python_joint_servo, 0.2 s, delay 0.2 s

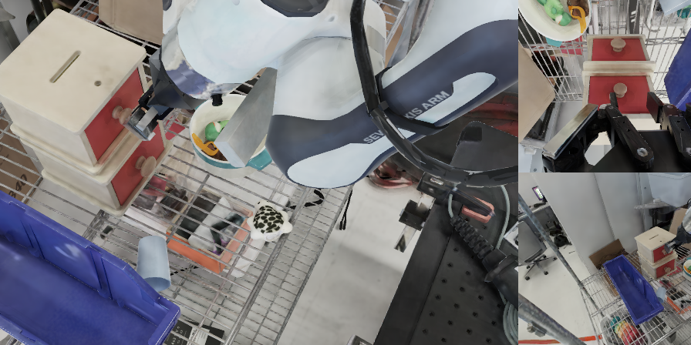R joints -1 25 2 -121 -26 178 25, 701 56 222, 53 2 -85, -2 100 1, 43. Camera 356 389 864, 25 -43 -87, -87 -49 0
arm.servo_j([-0.012, 0.432, 0.043, -2.116, -0.445, 3.099, 0.437])
arm.gripper.move(0.043)

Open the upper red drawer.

arm.servo_j([0.001, 0.440, 0.027, -2.104, -0.462, 3.104, 0.456])
arm.gripper.move(0.044)
